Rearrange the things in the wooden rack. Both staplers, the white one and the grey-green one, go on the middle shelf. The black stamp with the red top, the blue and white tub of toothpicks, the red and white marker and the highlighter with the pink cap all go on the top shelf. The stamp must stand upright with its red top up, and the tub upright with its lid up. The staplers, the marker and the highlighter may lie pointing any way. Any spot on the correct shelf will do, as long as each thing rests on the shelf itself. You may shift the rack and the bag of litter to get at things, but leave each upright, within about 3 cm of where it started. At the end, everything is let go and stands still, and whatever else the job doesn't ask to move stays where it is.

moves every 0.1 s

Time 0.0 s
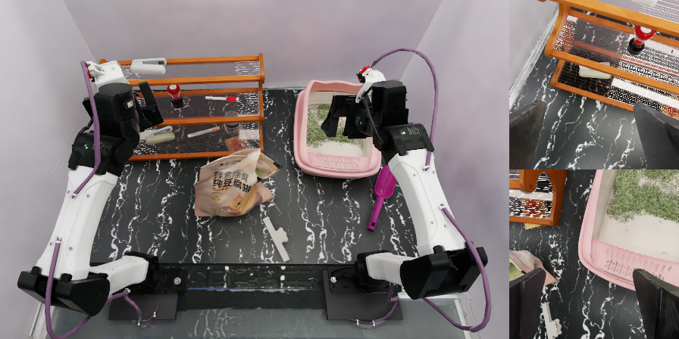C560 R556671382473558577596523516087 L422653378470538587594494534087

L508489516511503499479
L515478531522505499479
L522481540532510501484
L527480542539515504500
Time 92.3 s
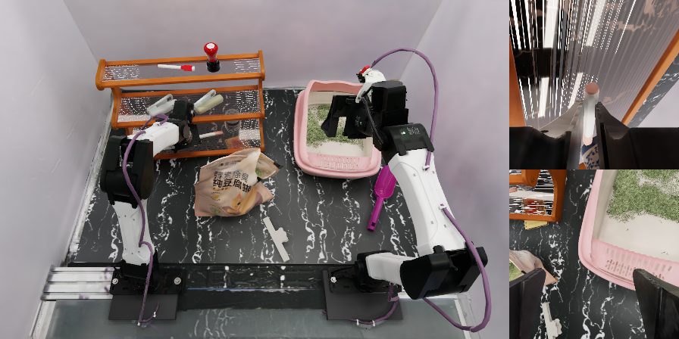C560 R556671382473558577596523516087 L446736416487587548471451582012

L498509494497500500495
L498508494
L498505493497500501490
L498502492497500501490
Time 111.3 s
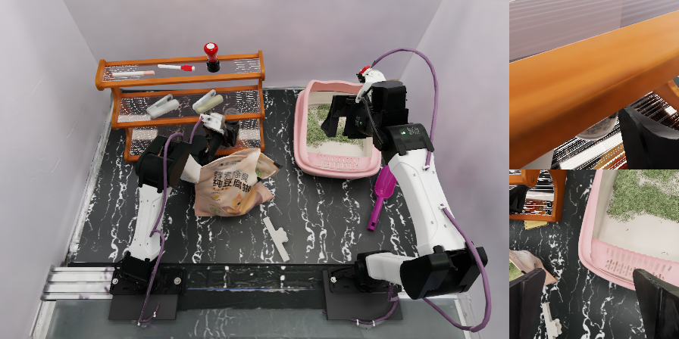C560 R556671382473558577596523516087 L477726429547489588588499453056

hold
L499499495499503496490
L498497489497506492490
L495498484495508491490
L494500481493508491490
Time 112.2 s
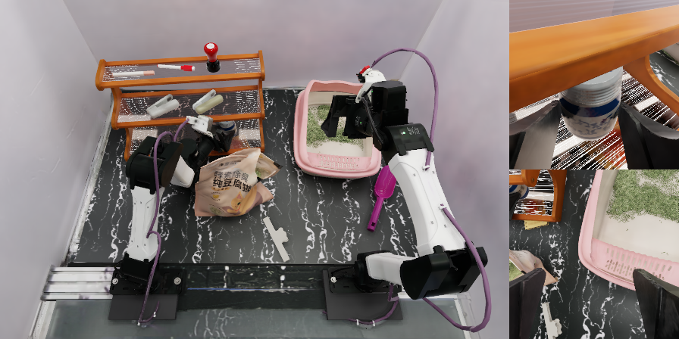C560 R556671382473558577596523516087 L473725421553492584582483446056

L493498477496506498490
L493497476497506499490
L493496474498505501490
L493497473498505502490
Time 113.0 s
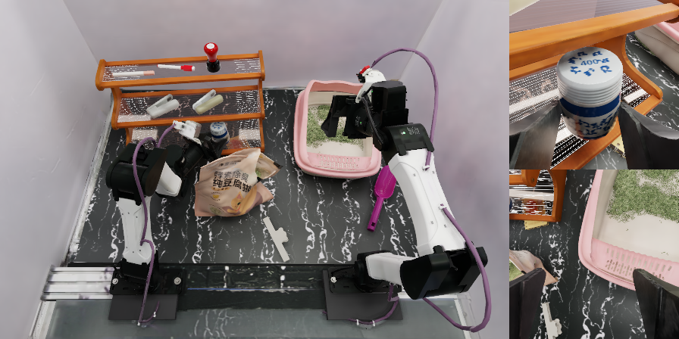C560 R556671382473558577596523516087 L467718409558494581579480442056

L500510496498501502490
L499514497497501502490
L500514497497501502490
L499514497497501502490
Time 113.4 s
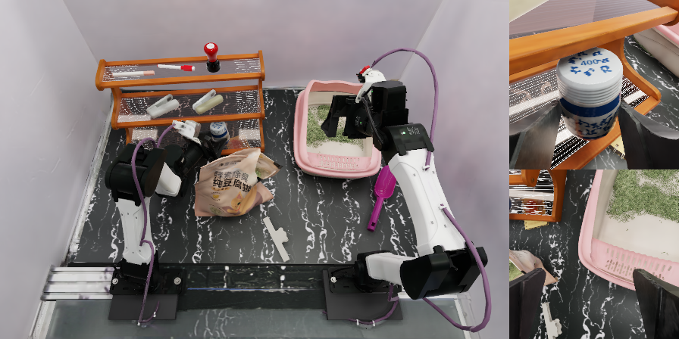C560 R556671382473558577596523516087 L467718409558494581579480442056

L499514497497501502490
L499513497497501502490
L500512499497500502490
L500510499
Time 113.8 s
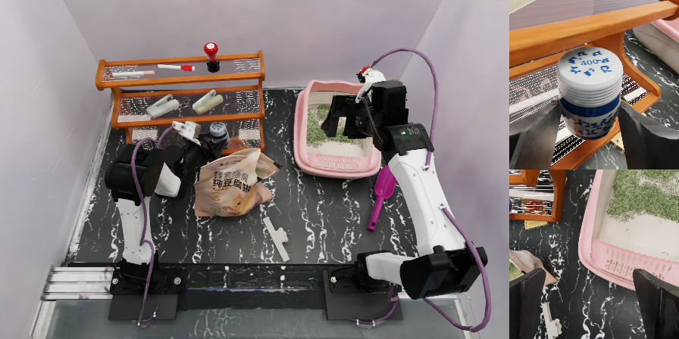C560 R556671382473558577596523516087 L467719408559495581579481442056

L500509500
L500507500
L500505500
L501504500
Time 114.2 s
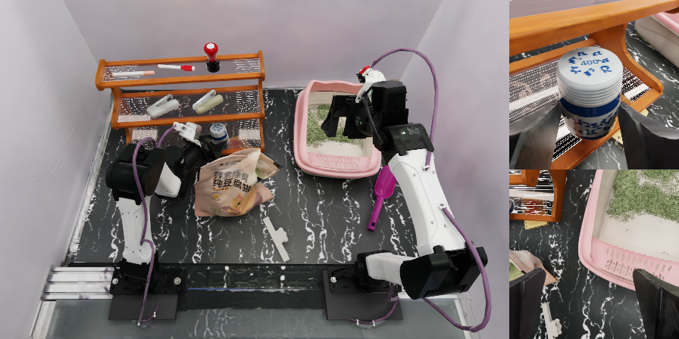C560 R556671382473558577596523516087 L467720408559496581579481442056

L500502500
hold
hold
hold
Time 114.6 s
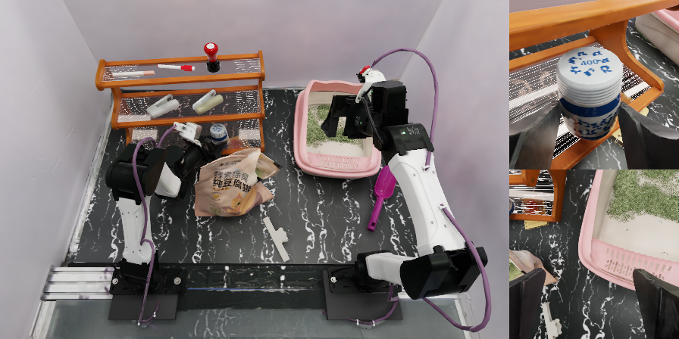C560 R556671382473558577596523516087 L467721408559497581579480442056

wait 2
L499498488501502501490
L498497476501503502490
L494499463497504504490
L491491458497504506490
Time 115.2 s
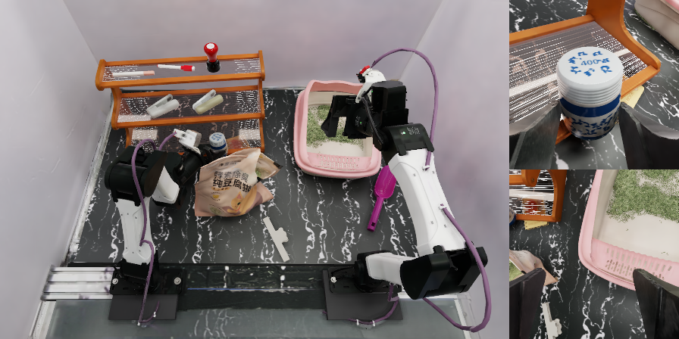C560 R556671382473558577596523516087 L466725400559504580579479443056

L489475472495500506490
L488467489493495506490
L494448505494491505490
L499438511493487505490
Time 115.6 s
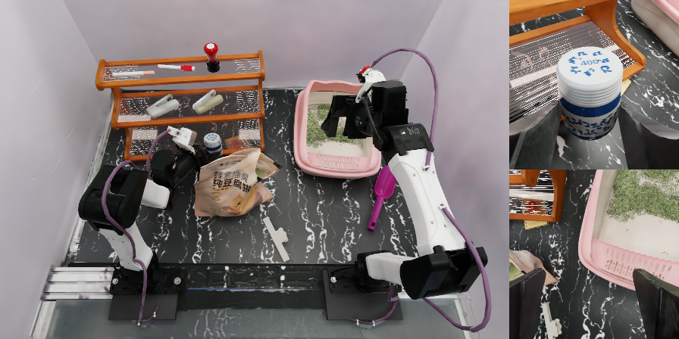C560 R556671382473558577596523516087 L463714395556510582582481446056

L505423517497485505490
L509413518500484505490
L510410518504482505490
L510410520506479506490
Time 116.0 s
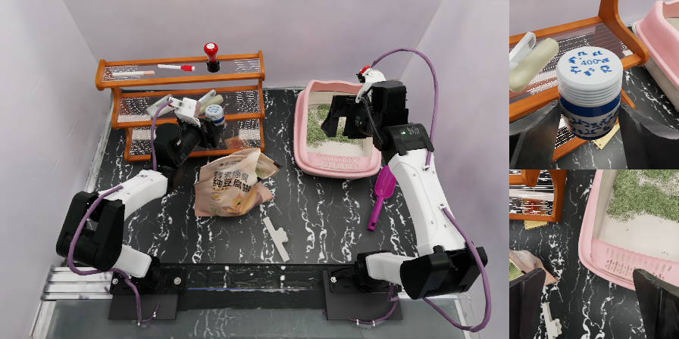C560 R556671382473558577596523516087 L468686401546507589588486455056

L518418526508479508490
L525423532510480509490
L528432540512484507490
L529443546511487505490
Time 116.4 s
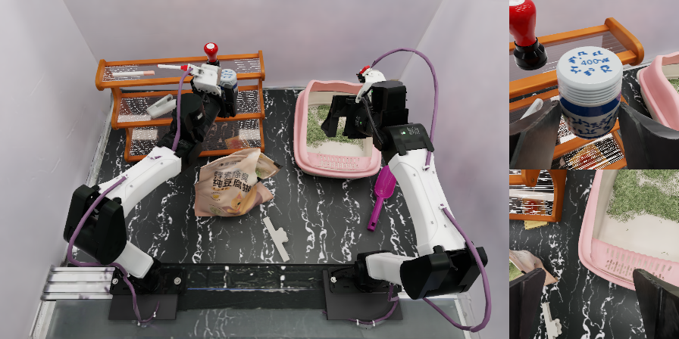C560 R556671382473558577596523516087 L480662410534498594594496466055

L521462558509490503490
L515470566508493500490
L512479562509497498490
L511487555509500497490
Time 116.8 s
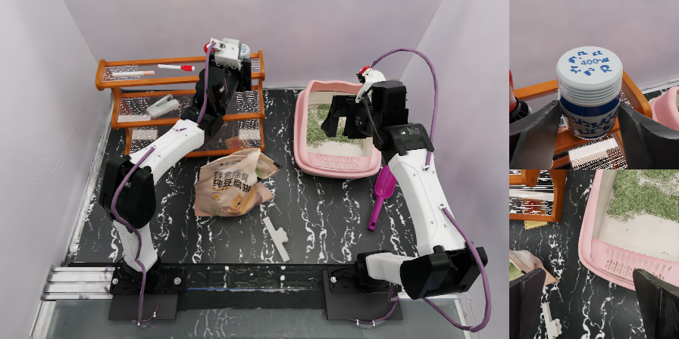C560 R556671382473558577596523516087 L488659429528494596596499472056

L504494537507500497490
L502494523507501497490
L500495506505501498490
L498499498502501499490
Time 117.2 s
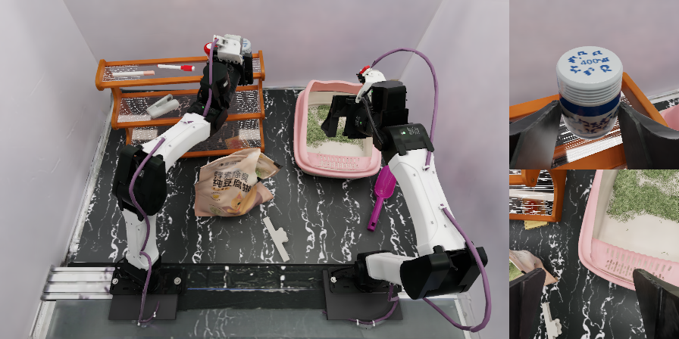C560 R556671382473558577596523516087 L488661436527490596596499473055

L498499497502501499524
L498499497501501499524
L498498497501501500521
L498492497
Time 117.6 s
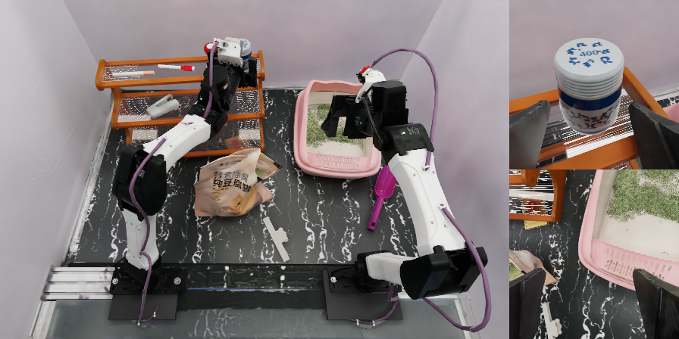C560 R556671382473558577596523516087 L488663436527491596596499473078

L498491497
L498491497
L498490498
L498489498
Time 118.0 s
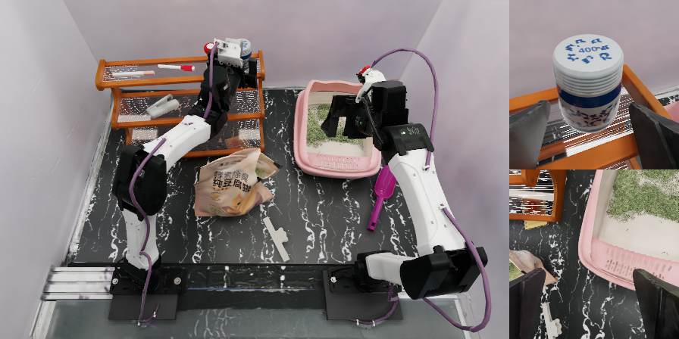C560 R556671382473558577596523516087 L488663436528491596596499472078

L498489498
L498490498
L499491497
L499492498
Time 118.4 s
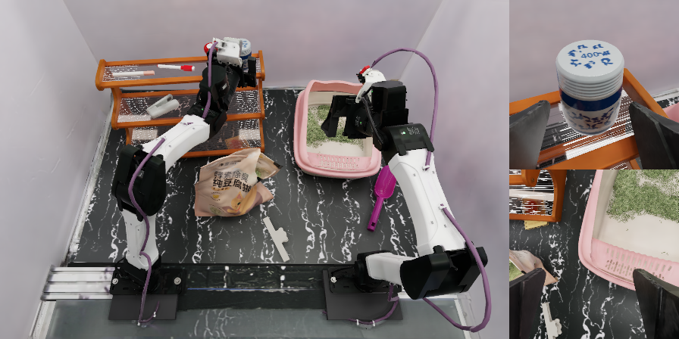C560 R556671382473558577596523516087 L488662435528489595596499472078

L499495498
hold
L500502501
L501504501
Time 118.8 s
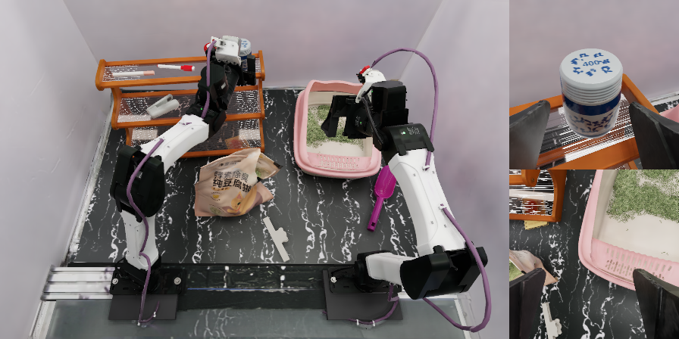C560 R556671382473558577596523516087 L488660435528488595596499472078

L501504501
L501504501
L500504501
L500504501
L501504501
L501504501
L501503501
L498491489500499499500
L496479477502499498500
L493479468
L490477464502498498500
L491479457501497499500
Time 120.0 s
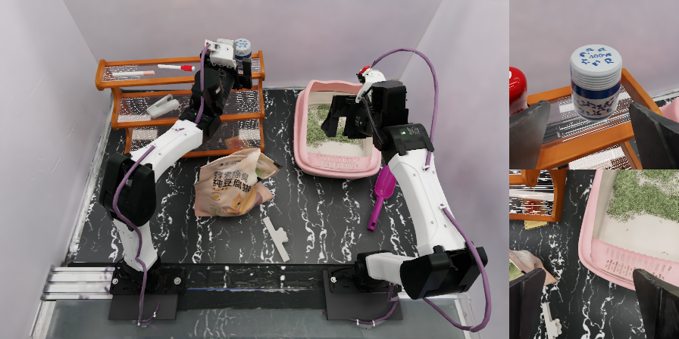C560 R556671382473558577596523516087 L485657429527488595596499472078

L492488453498497501500
L492494449497498501500
L491494447497499501500
L493500460
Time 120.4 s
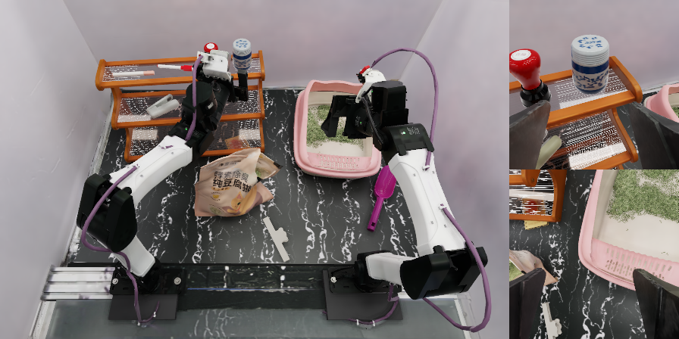C560 R556671382473558577596523516087 L482652412527488596596498473078

L496508474499501501500
L500513489
L502517498
L503509501
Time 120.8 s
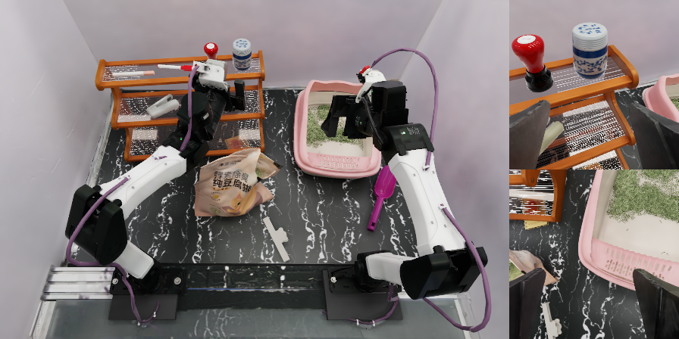C560 R556671382473558577596523516087 L481654407528489596596499472078

L503502501
L503502501
L503502501
L503502501
L502503501
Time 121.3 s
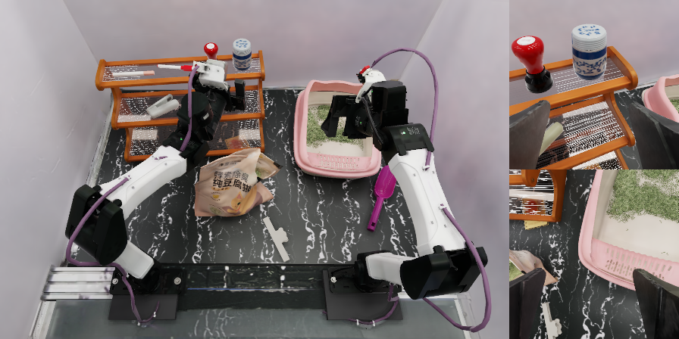C560 R556671382473558577596523516087 L481654407528489595596499472078

L502503501
L501504501
L501504501
L501504501
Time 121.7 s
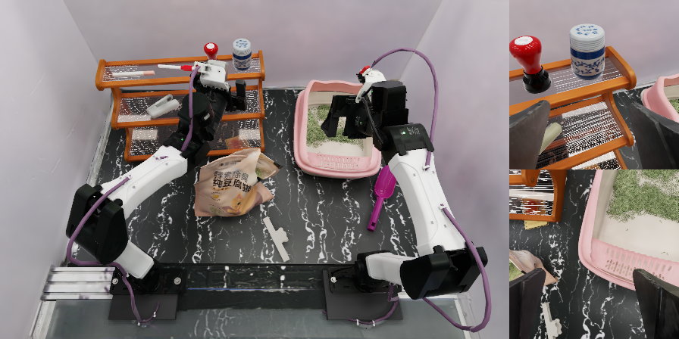C560 R556671382473558577596523516087 L482654407528489595596499472078

L500503501
hold
hold
hold
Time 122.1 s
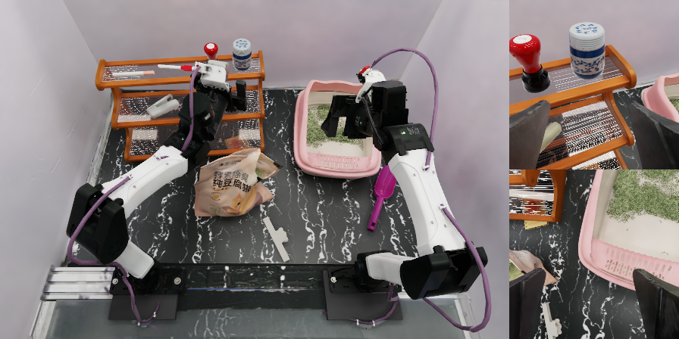C560 R556671382473558577596523516087 L482654407528489595596499472078

hold
hold
hold
hold
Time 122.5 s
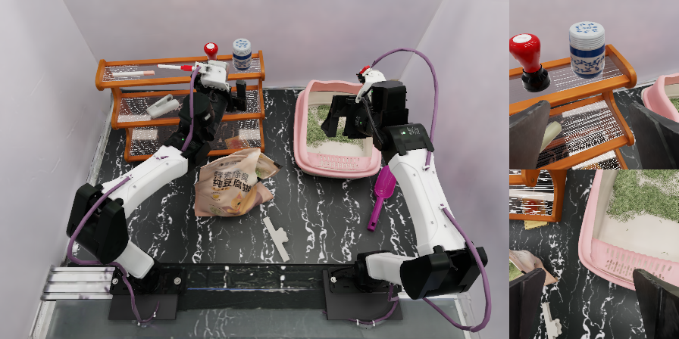C560 R556671382473558577596523516087 L482655407528489595596499472078

hold
hold
hold
hold
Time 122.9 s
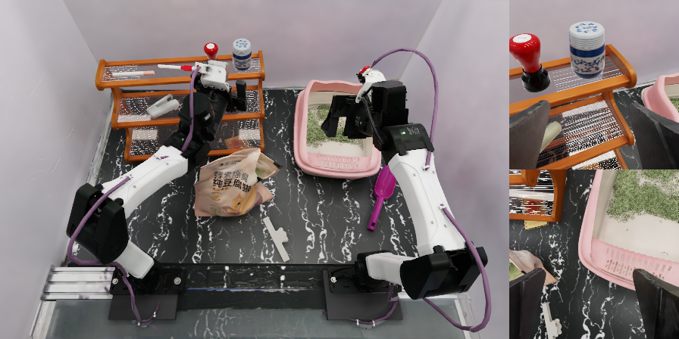C560 R556671382473558577596523516087 L482655407528489595596499472078

hold
hold
hold
hold
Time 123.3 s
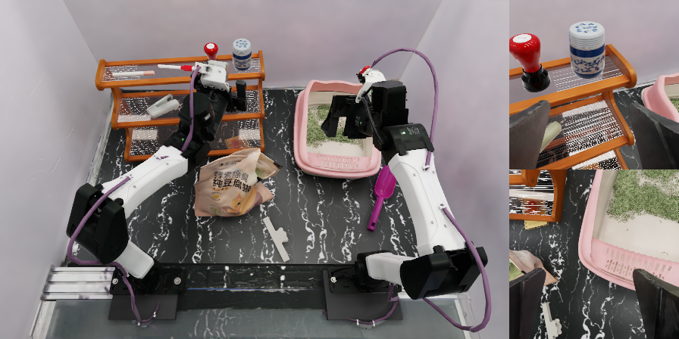C560 R556671382473558577596523516087 L482655407528489595596499472078

done
